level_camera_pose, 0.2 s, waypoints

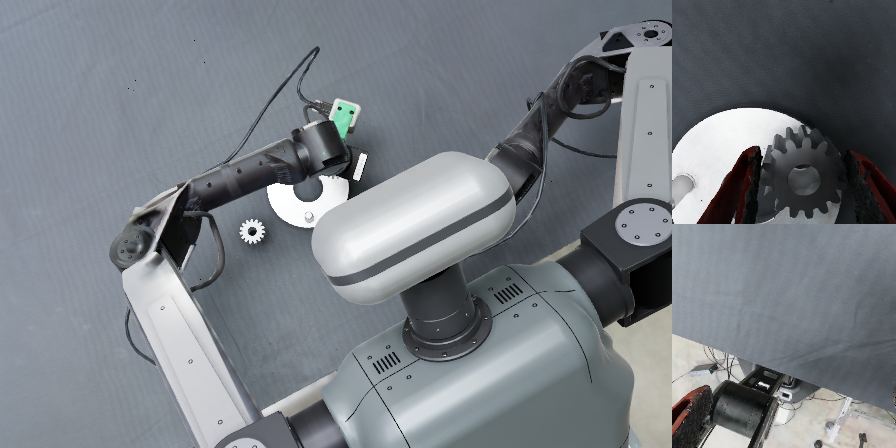R 180 1253 257, -20 96 -19, 73 28 63, 92. L -1 1313 408, 8 97 24, 95 0 -32, 42. Camera 1368, 0 97 23, 100 0 0
R545813314480596481573528563092 L500828352508597524595500468042

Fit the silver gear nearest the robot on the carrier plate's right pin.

L500829352508597524595500467000
